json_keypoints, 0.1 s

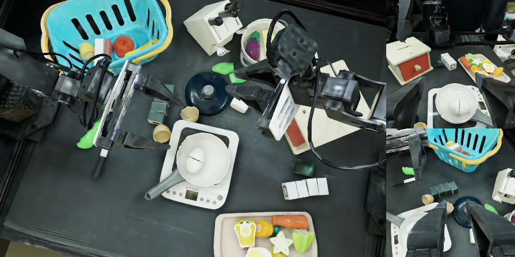R 82 -16 242, 16 82 -55, 96 -25 -10, 23. L -9 72 214, -7 -99 -14, -100 6 6, 69. Camera -105 4 733, 19 6 -98, 26 -97 -1
{"right": {"points": [63.2, -114.4, 308.8, 61.2, -10.9, 244.5, 102.6, -21.7, 240.1]}, "left": {"points": [-0.9, 190.4, 231.1, -53.1, 74.5, 216.4, 35.4, 69.2, 211.5]}}

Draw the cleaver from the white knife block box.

{"right": {"points": [93.6, -90.9, 327.7, 97.4, 1.8, 248.6, 137.3, -13.1, 244.6]}, "left": {"points": [-0.8, 190.3, 231.1, -52.8, 74.4, 216.4, 35.7, 69.3, 211.5]}}
